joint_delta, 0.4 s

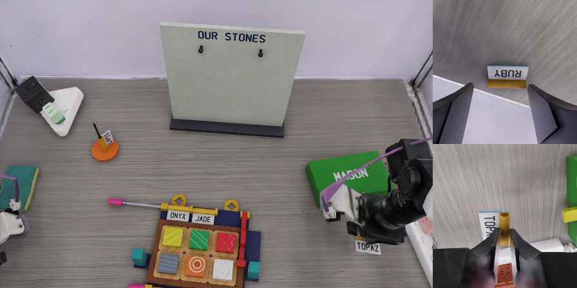R joints -3 85 65 -68 -17 -86, 252 -299 118, 4 30 -95, 99 -12 0, 12. L joints 37 101 59 -48 5 98, 230 502 28, 6 -6 -100, -87 -48 -3, 67. Camera -11 2 861, 54 -1 -84, -1 -100 1

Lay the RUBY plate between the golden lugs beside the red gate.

R500500500500500500488 L500504483509500508496
